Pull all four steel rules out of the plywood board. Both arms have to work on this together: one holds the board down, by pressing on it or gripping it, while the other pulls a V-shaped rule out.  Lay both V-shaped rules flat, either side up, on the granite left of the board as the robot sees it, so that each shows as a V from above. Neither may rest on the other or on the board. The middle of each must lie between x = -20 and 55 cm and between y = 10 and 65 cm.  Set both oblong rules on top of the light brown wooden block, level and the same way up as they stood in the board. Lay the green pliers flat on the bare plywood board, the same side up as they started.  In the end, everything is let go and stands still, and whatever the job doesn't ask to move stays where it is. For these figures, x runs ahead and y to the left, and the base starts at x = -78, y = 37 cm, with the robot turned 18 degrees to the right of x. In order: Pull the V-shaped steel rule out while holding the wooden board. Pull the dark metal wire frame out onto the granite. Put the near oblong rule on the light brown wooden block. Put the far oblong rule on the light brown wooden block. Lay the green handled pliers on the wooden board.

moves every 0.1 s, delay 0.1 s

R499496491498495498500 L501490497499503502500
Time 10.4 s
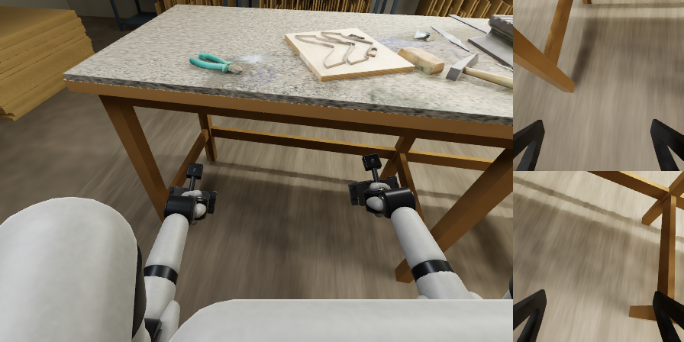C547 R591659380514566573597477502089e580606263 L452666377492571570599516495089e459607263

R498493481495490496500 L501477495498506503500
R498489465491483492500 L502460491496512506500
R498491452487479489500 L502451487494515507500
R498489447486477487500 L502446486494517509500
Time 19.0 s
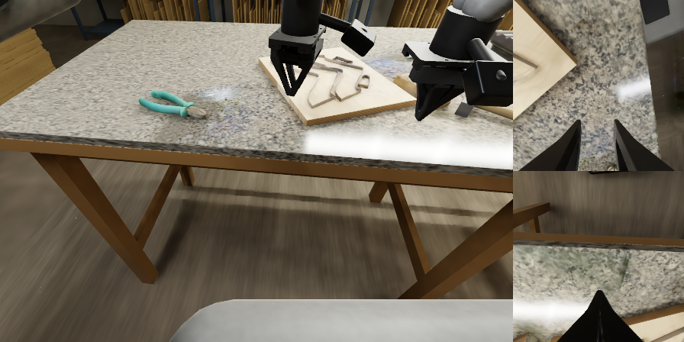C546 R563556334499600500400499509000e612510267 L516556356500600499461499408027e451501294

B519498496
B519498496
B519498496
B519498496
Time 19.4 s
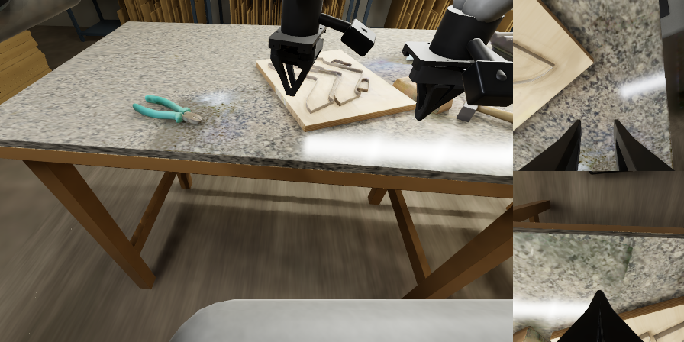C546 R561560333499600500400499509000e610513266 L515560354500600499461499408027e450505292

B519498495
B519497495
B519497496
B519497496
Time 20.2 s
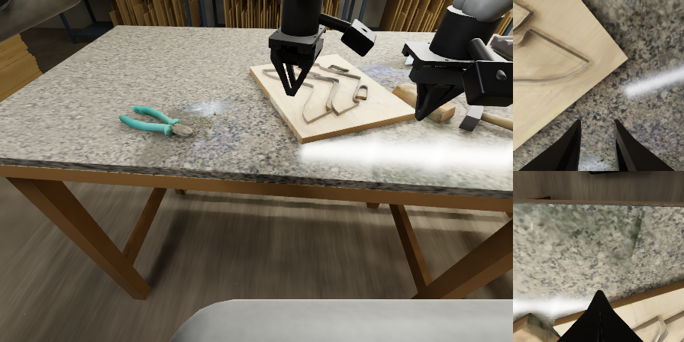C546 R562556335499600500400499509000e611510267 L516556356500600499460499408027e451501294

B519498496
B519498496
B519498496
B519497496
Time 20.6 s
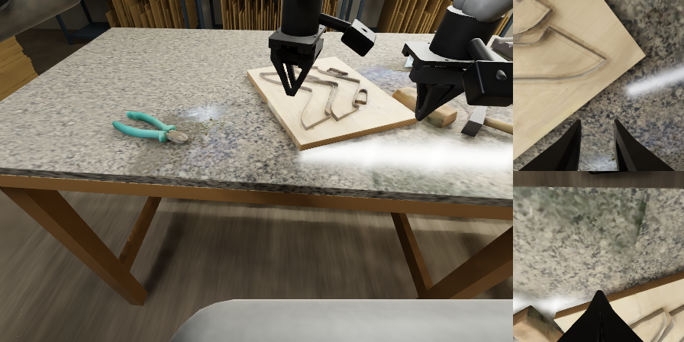C547 R562558331499600500400499509000e611511263 L515558352500600499461499408027e450503290

B519497496
B519497496
B519498496
B519498495
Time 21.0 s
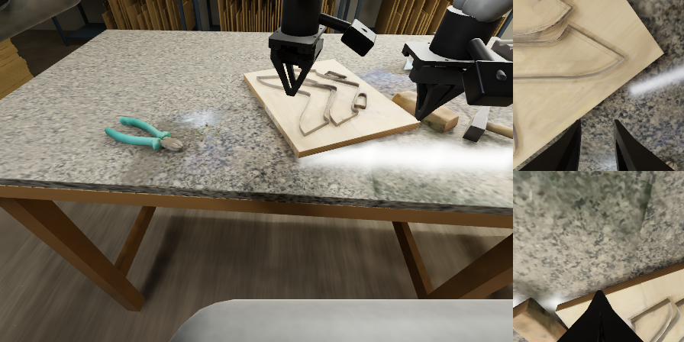C545 R563557333499600500400499509000e612510266 L517557355500600499460499408027e452502293

B519498495
B519498496
B519498496
B519498496
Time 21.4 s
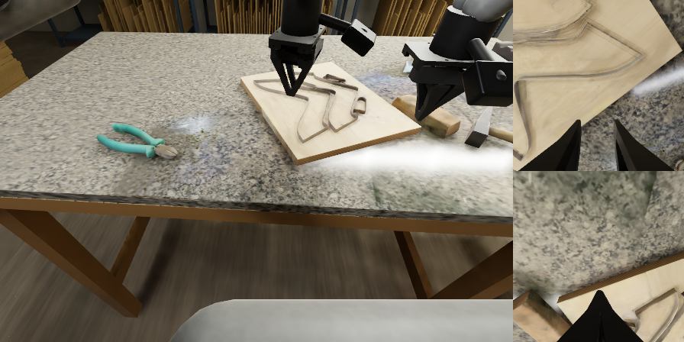C546 R563557338499600500400499509000e613510271 L517557360500600499461499408027e452502298

B519498496
B519497496
B519497496
B519497496
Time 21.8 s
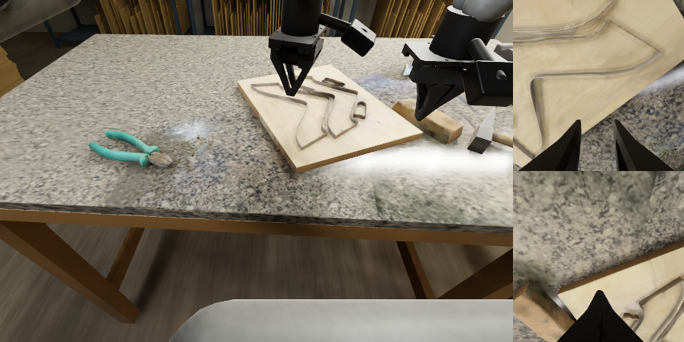C546 R563557336499600500400499509000e612510268 L517557357500600499461499408027e452501295

B519498496
B519498496
B519498495
B519498496
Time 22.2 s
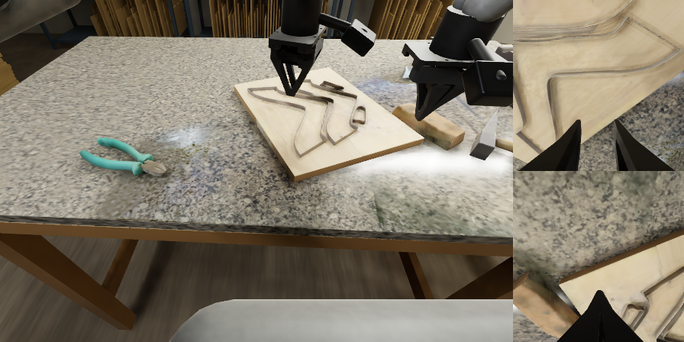C546 R563556335499600500400499508000e613509268 L516556356500600499461499408027e452501294

B519498496
B519498496
B519498496
B519497496
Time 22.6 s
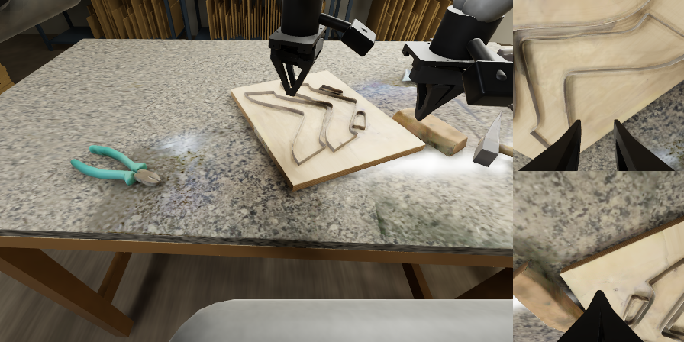C545 R565556336499600500400499509000e614509268 L519556357500600499460499408027e454500295

B519497496
B519497496
B519498495
B514498497
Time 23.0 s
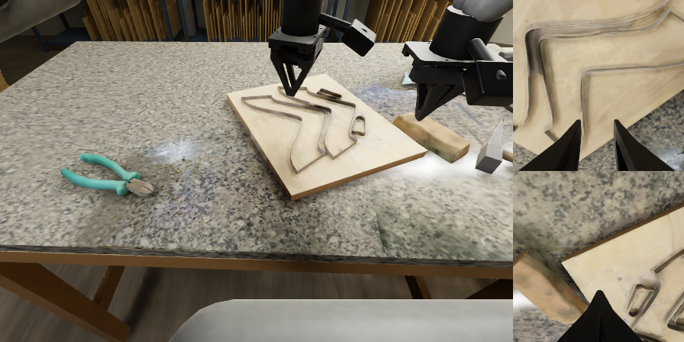C546 R562556335499600500400499508000e612510268 L516556356500600499461499408027e451501294

B509499498
hold
hold
hold
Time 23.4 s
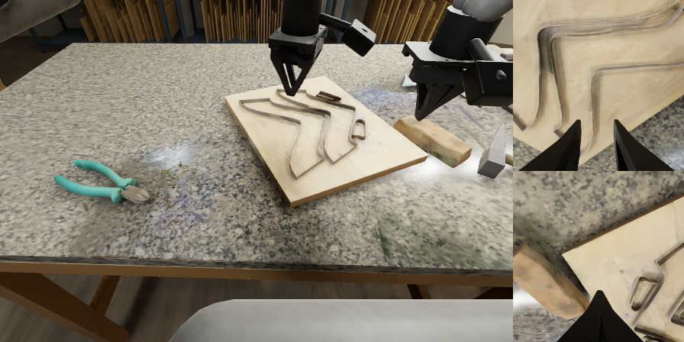C546 R562557336499600500400499507000e612512271 L515557357500600499462499407027e451503294

hold
R500514502501489500500 L500512502
R500528504501478500500 L500524504
R499537504499475500500 L499531505
R498537503498478500500e493514520 L499536503e503509506
R498527501499488500500e495505510 L500528502e504504503
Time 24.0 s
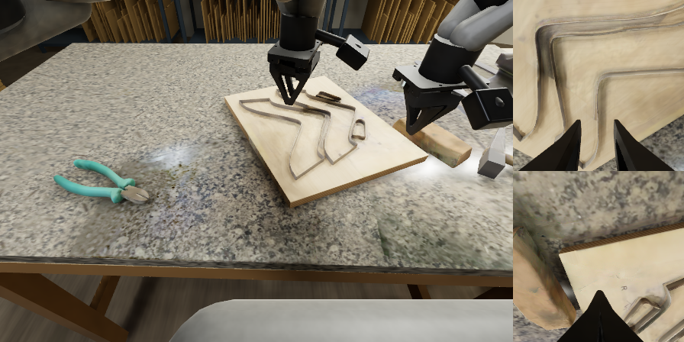C546 R563569338501600501403501477000e612516276 L515567359500600501462500407027e451505296

R497517499500496501500 L501521501499500499500
R498507500 L502515500
R500510497 L500513499
R502512496e499495497 L499512498
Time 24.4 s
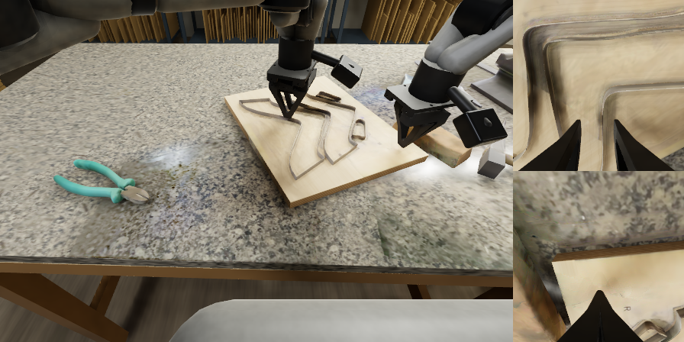C546 R563573338500600501404501473000e611518278 L515572360500600501462501407027e452507297

R501511497e498493497 L500508499
R500508496 L501505499499500501474e504497499
R500508496 L501504498499501501474e504496499
R500508496 L500502498499501500487
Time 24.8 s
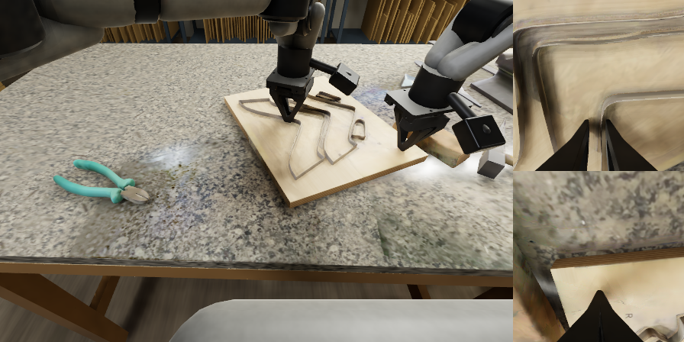C546 R563574338500600503404501473000e611516276 L515574360500600499462500407008e452507297

R500508496
R500508496
R501508496
R501508497 L500497501
R500508496 L500495500
R500508496 L500491500
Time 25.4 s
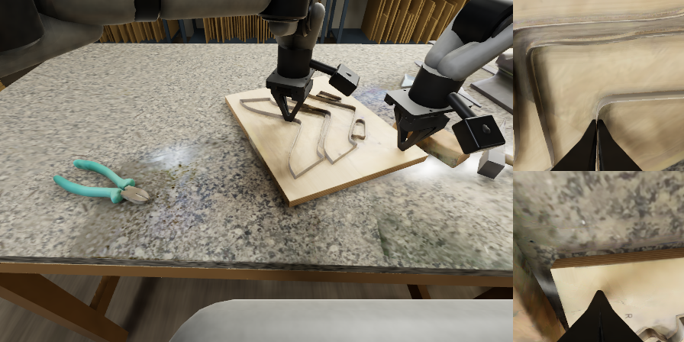C546 R563574338500600503404501473000e611516276 L515574359500600499461499408002e453507297

R500508496 L500487500
R501508496e497495500 L501480500
R500508496e496494500 L500475500
R500508496 L500472500e505483491
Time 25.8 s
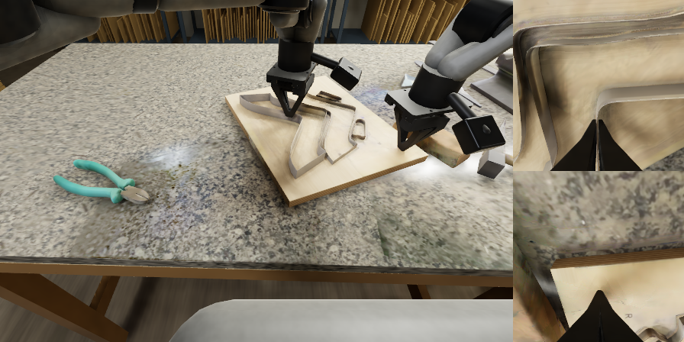C546 R563574338500600503404501473000e610515276 L515571360500600499461499408002e453505296

R499508496 L498472499e506482490
R500508496 L497481500
R500508496 L499493498
R500508496 L498499498
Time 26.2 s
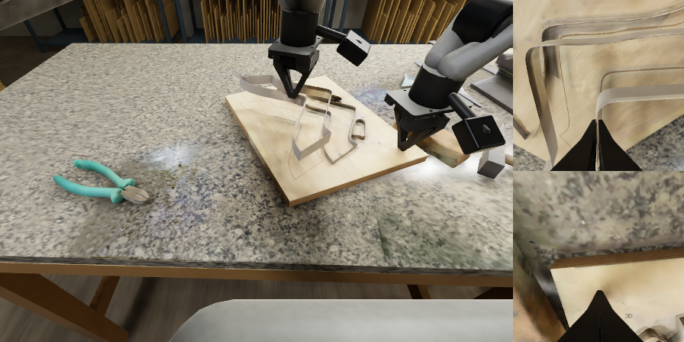C546 R563574338500600503404501473000e610514276 L516562360501600501461501408002e455500293

R500508496 L498499498
R500508496 L498500498
R500508496 L498500498
R500508496 L499500498
R500508496
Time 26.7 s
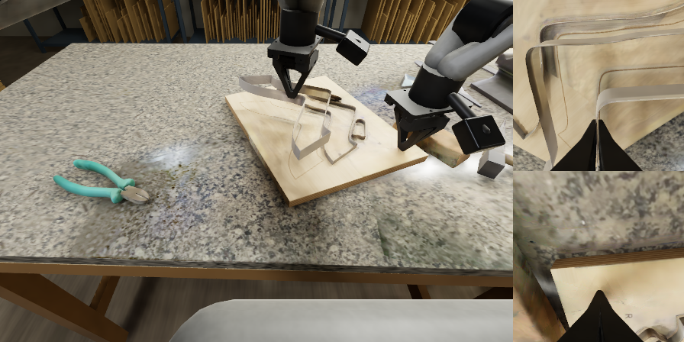C546 R563574338500600503404501473000e610514276 L515562360500600500461500408002e454500293

R500508496
R500508496
R499508496 L487500497
R500508496 L473500496
R500508496 L451500494501498500499
R500508496 L438500493501497500499
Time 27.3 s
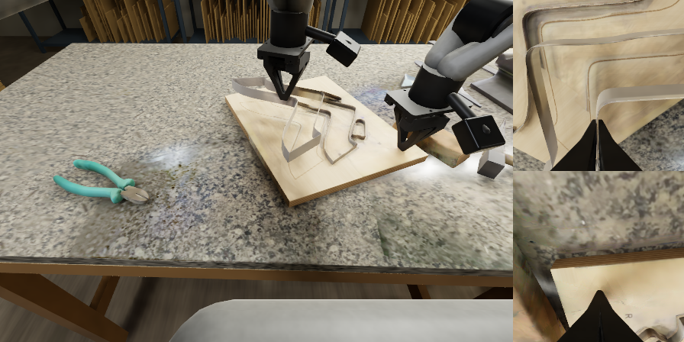C546 R563574338500600503404501473000e610514276 L507562357500600498461498408002e448499288

R500508496 L433498493501497500499
R500508496 L433496494502496500499
R500508496 L434497492502497500499
R500508496 L434497492502497500499
